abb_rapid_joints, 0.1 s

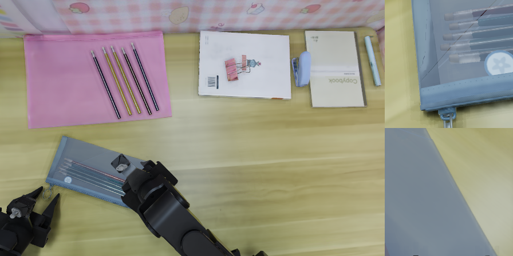R joints -17 6 42 -92 -16 -2 64, 415 39 23, 45 40 -80, 66 -75 0, 34. L joints -7 -9 13 105 6 -40 -49, 375 239 16, 68 -22 -70, -47 -87 -18, 35. Camera 403 -47 624, 17 -7 -98, -6 -100 6
T_ROB_R: MoveAbsJ [-17.4,6.1,41.7,-92.4,-16.3,-1.6,64.4], vmax, fine, tool0;
T_ROB_R: g_MoveTo 34.2;
T_ROB_L: MoveAbsJ [-6.8,-9.4,13.4,104.6,5.6,-39.6,-49.4], vmax, fine, tool0;
T_ROB_L: g_MoveTo 35.3;

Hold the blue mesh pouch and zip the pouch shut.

T_ROB_R: MoveAbsJ [-17.2,6.2,42.3,-91.7,-16.1,-1.2,64.7], vmax, fine, tool0;
T_ROB_R: g_MoveTo 35.0;
T_ROB_L: MoveAbsJ [-6.8,-9.3,13.2,104.4,5.3,-39.6,-49.5], vmax, fine, tool0;
T_ROB_L: g_MoveTo 34.8;
